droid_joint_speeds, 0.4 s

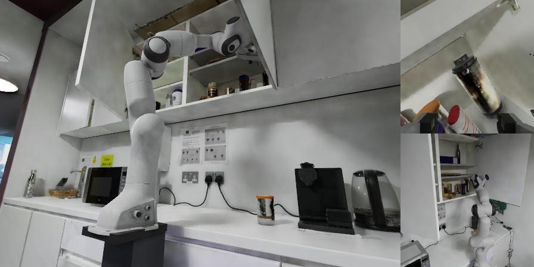R joints -35 -14 -4 -89 47 134 30, 481 -310 850, 96 -8 -28, -23 -82 -52, 56. Camera -517 -570 158, 82 51 25, 52 -85 3

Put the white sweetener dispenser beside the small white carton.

[0.05, -0.03, 0.02, -0.14, -0.02, 0.02, 0.01, 0.27]
